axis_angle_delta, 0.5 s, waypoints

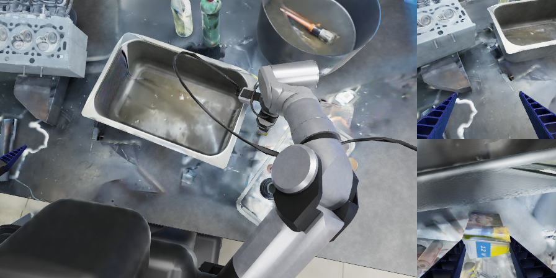R 472 -307 82, 0 0 -100, 95 -32 0, 62. L 251 420 217, 77 -30 -57, -37 -93 -2, 103. Camera 182 -169 874, 24 6 -97, 17 -98 -2

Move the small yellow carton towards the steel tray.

right position: 0.1 0.1 -0.6; rotation: 0.13 -0.95 0.30 0.1; gripper: 8.0
